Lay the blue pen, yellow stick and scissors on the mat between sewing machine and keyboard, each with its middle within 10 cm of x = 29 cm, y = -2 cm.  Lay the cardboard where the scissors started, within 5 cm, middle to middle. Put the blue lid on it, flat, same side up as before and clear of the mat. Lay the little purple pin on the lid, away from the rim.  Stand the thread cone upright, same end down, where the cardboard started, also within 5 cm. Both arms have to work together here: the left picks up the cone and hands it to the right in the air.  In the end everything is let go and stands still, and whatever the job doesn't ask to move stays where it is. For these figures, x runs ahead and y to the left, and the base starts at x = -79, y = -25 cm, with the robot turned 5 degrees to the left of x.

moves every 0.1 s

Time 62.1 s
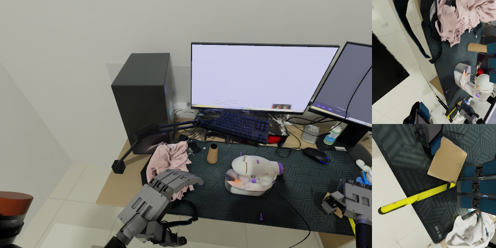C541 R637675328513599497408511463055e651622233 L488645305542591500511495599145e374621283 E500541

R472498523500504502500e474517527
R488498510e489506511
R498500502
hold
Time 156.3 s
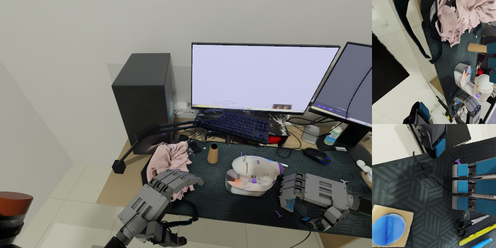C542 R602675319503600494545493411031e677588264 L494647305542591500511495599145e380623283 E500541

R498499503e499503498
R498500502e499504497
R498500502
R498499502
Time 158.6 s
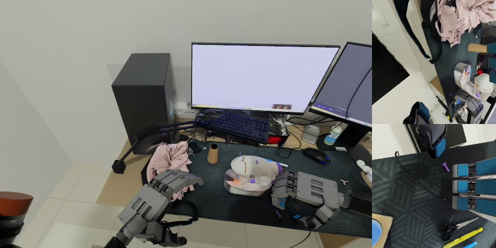C542 R594673321500600498549499413031e675591266 L494647305542591500511495599145e380623283 E500541

R466491488506495507500e494510503
R461488485507494508500e492512503
R457485484508495510500e491514503
R455481484509496512500e489516503
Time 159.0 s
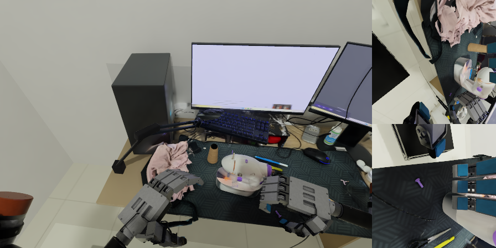C542 R575667314485598512555518418031e671598268 L494647305542591500511495599145e380623283 E500541

R454477482509497513500e488518502
R454471482509499515500e487519501
R455467483509501516500e485521499
R458463486509504516500e484523497
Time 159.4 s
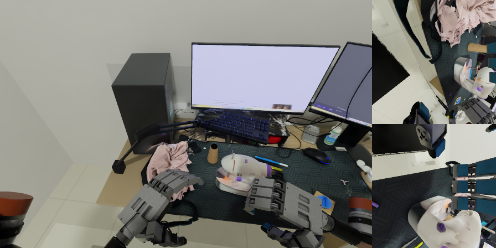C542 R555653308464589528547543423031e665606268 L494647305542591500511495599145e380623283 E500541

R463460488508507517500e483523496
R469458491507509518500e481524494
R476458495505512517500e480524491
R484458500504516516500e480524489
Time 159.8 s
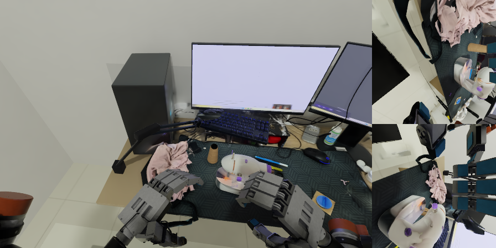C542 R543634306449573546519561423032e657617264 L494647305542591500511495599145e380623283 E500541

R492461503501518516500e479524487
R500467506498520514500e478523485
R508474509496523512500e477522483
R514481510494524511500e476521481
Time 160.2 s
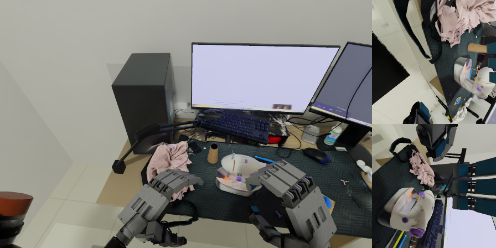C542 R545621311455564562479560423032e647626258 L494647305542591500511495599145e380623283 E500541

R519490510491524509500e477519479
R524498508488524506500e478517478
R528507505486523504500e479514477
R528514501484522503500e478513477
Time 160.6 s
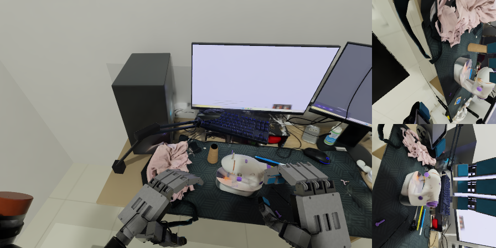C542 R557622314474574563446543428032e637634248 L494647305542591500511495599145e380623283 E500541

R529520496482521501500e478511476
R527525491481520500500e479509476
R526528487480518499500e479507478
R522528483480515498500e481505479
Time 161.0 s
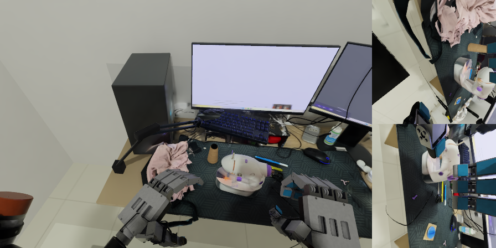C542 R569632311491588546428526436032e629637239 L494647305542591500511495599145e380623283 E500541

R520527479480513497500e483504479
R517525477481511497500e484502481
R514523477483509497500e486501483
R511520478485507498500e488501485
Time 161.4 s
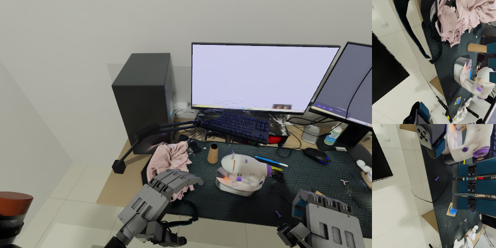C542 R578644300503599516417511445031e621639231 L494647305542591500511495599145e380623283 E500541

R509516480487506498500e490500488
R507512483489504498500e492500490
R504508488492502499500e495500493
R502505493496502500500e497500496
